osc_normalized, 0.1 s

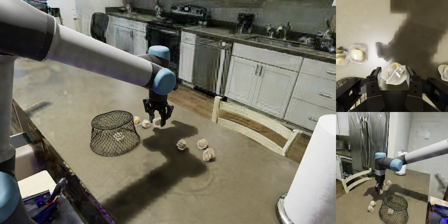R 580 82 70, -1 0 -100, 26 -97 0, 44. Camera 44 -527 562, 61 63 -48, 73 -68 4

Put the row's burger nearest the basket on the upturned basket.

[0.002, 0.000, 0.003, 0.000, 0.000, 0.000, -0.03]
